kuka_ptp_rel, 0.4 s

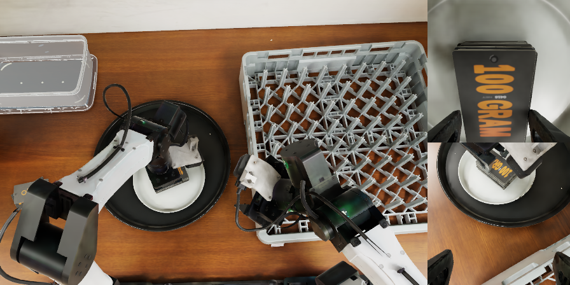R joints 27 57 48 -45 -23 -28, 201 -69 192, 30 60 -74, 89 -45 0, 78. L joints -23 102 66 -53 -1 43, 283 123 52, 0 0 -100, -93 -37 0, 53. Camera 23 -7 900, 37 1 -93, -3 -100 -2

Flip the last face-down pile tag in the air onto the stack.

R: GRIP(78.0)
L: PTP_REL {A1 0.94, A2 -5.56, A3 -1.32, A4 0.08, A5 0.11, A6 -0.71}
L: GRIP(59.7)
